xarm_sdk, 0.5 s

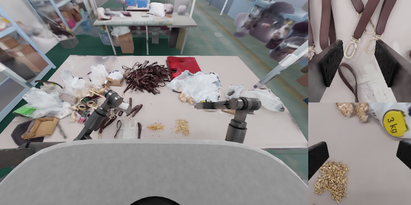R 481 -376 202, 50 1 -86, 1 -100 -1, 94. L 486 248 97, 16 -5 -99, -32 -95 0, 41. Base. Head 0 55. Camera 64 3 846, 58 -1 -82, 1 -100 1
right.set_servo_cartesian([481.2, -376.4, 202.4, -179.5, -30.1, 0.1])
right.set_gripper_position(846)
left.set_servo_cartesian([485.6, 248.0, 97.0, -179.8, -9.8, -18.7])
left.set_gripper_position(374)
base.move(0.0, 0.0, 0.0)
head.move(0.0, 54.9)

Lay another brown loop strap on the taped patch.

right.set_servo_cartesian([481.0, -376.4, 202.3, -179.5, -30.1, 0.0])
left.set_servo_cartesian([566.8, 171.2, 79.8, -180.1, -10.6, -27.7])
left.set_gripper_position(365)
